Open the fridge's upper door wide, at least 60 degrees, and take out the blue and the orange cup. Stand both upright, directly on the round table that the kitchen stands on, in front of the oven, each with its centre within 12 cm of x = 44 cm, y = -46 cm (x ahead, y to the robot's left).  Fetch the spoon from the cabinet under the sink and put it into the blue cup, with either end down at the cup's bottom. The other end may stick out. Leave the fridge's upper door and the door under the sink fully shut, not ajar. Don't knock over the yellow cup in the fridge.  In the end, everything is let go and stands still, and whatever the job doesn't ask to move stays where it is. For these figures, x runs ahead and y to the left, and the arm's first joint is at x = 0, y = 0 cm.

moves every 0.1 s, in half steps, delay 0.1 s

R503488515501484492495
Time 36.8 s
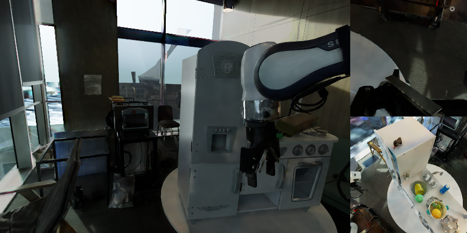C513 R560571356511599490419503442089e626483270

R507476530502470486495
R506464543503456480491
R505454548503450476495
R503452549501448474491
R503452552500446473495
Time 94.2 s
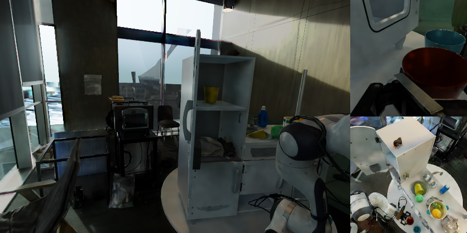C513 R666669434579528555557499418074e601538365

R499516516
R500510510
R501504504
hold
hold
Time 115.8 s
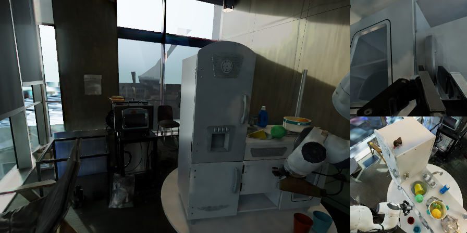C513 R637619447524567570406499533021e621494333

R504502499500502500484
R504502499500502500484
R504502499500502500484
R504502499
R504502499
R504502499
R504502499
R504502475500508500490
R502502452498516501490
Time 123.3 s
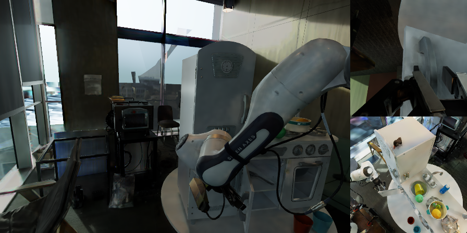C513 R567619397569572509487500599038e590495326

R452422498500486497500
R467382512500476497500
R491354526499468496500
R537354542499462496500
R573364551500460493500
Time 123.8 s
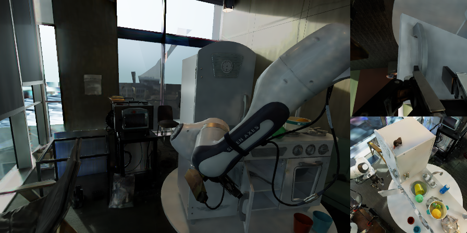C513 R563604399569570517477498597038e592491320

R595404547499460491500
R599440542500460493500
R594468539501460494500
R566486524498470497500
R565494522498470497500
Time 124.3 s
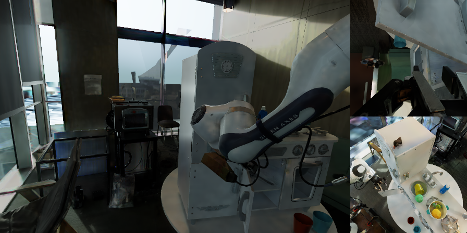C513 R579588409568565534458498591038e603484308

R566496527499466496500
R576498534501462494500
R565500525500470497500
R567502526500470497500
R567502528500466497500
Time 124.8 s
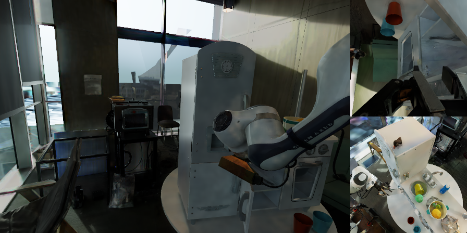C513 R592587414564561546443498582038e609482302

R574502535499462496500
R560502526498470497500
R558510530498470497500
R556516537498466497500
R561524547498462497500
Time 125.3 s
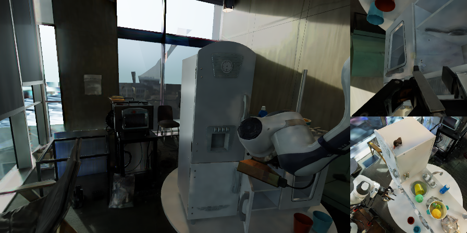C513 R605589421557558558430498571038e613481298

R551520537497472500500
R543532540496474501507
R532546548497472502507
R533560560497468502505
R527556552495476503500
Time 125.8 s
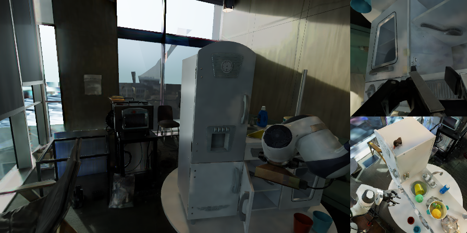C513 R615592427547557568418500557045e616481300

R521566561492480503505
R510572569491478504505
R505578575492476506505
R506570567492480506500
R508568563492484506505
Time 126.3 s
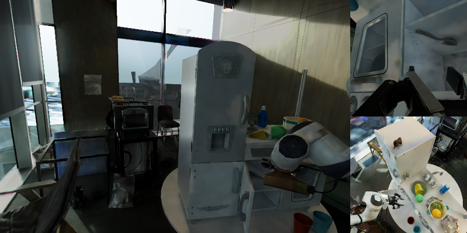C513 R620603435537559572411501545050e616484311

R503560556492486506505
R501554553493486505500
R501548546493486505500
R502542540493488505500
R503536535493490505500
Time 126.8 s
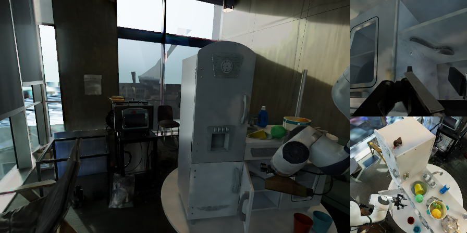C513 R621611441530561573407501538055e616488322

R500532532495492503500
R501530529496492505500
R500530527496492505500
R500530527495492506500
R499526523493494505500
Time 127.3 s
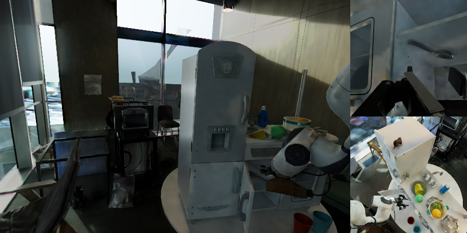C513 R622615444527562573406501534055e616490327

R497520520495496503500
R494516516495496503500
R495514513
R494512512
R495512511
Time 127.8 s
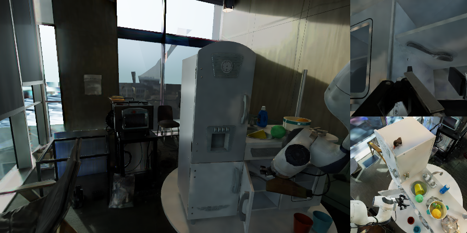C513 R622616446526563573406501533055e616491329

R497512510
R499510508
R499506506
hold
hold
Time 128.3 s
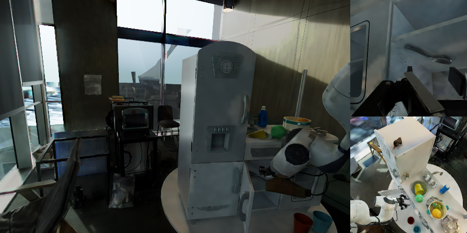C513 R622618447524565572405500532055e616493331

R499496498
R500496497
R500496497
R500496497
R500496497
R500496497
R500496497
R500496497
R505510524504496499500
R509522550508492497500
R509524550507494500500
R510540569509494499500
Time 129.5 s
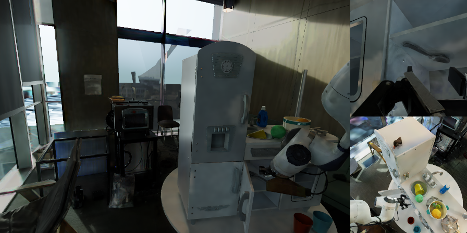C513 R622618450523563574404501529055e617494333

R508550583510492500500
R504544571508494501500e539548561
R505548580510492500500e551556564
R510552586510492500500
R511542571509492499500
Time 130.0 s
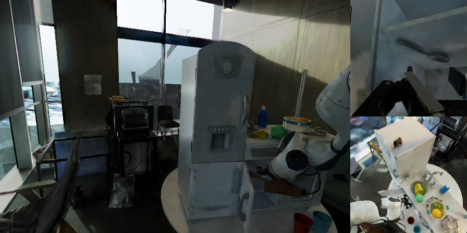C513 R623623460518560578403500523055e621500341

R510544572509492499500
R502544572510492500500e552562549
R500540569510494500500e557562545
R501544560508496501500
R508546549
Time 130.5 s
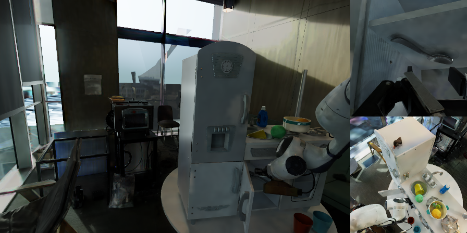C513 R625628470514556582401500517055e629508348

R503542539
R497536534e545546525
R494532529e547542518
R499530523
R508534519
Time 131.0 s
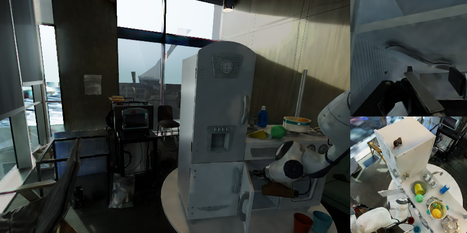C513 R625633475512555583401499515055e635514352

R506534518
R500530517e528534515
R496524515e523528511
R498518511
R503516508
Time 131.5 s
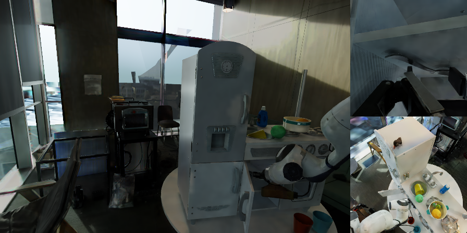C513 R626636477512555583401499515055e640518353

R501514509
R500512507
R499512506
R501510504
R501506502
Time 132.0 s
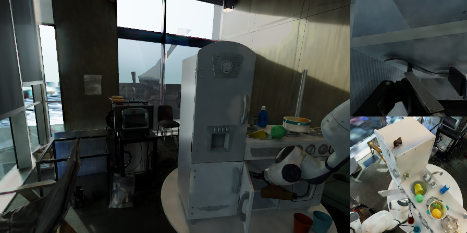C513 R626637477513554583401500515055e641519354

hold
hold
hold
hold
R500502497500498500460
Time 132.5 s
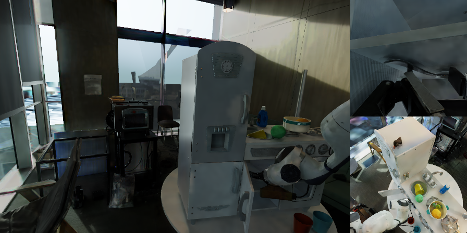C513 R626638478514554583401500516055e641520354

R500502497500498500460
R500502497500498500460
R498504497500498500460
R495504496498498501467
R497506495498498501476
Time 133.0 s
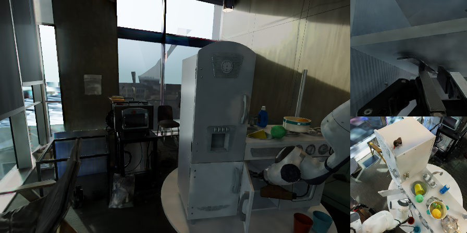C513 R627637478514554583401500517020e641520354

R497506495498498501485
R497506495498498501493
R497506495498498501493
R497506495498498501493
R497506495
R498506494
R498506494
